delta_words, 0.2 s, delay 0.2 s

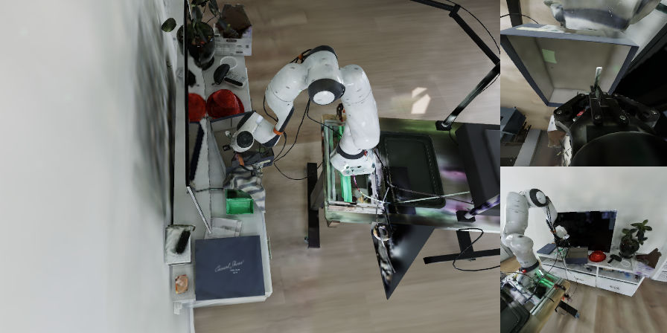R -74 1410 840, -19 89 42, -93 -2 -37, 10. Camera 1783, 1 89 46, 100 -1 0

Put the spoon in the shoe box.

R right 76 up 14 away 104 tipnear 2 cw 9 tipleft 2 close 10
